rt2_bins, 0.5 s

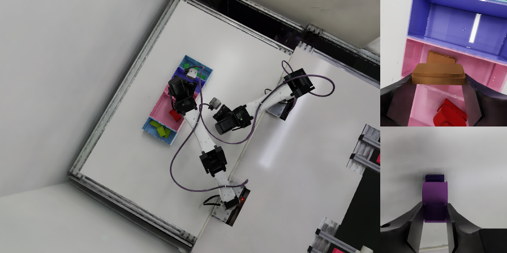R 211 -37 73, 40 -6 -91, -19 -98 -2, 31. L 476 -64 117, 32 -56 -76, -95 -23 -23, 63. Camera 276 203 1336, 6 -10 -99, -88 -48 0

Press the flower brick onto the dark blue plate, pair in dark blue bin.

0 128 128 128 128 128 128 199 128 126 92 128 128 128 106
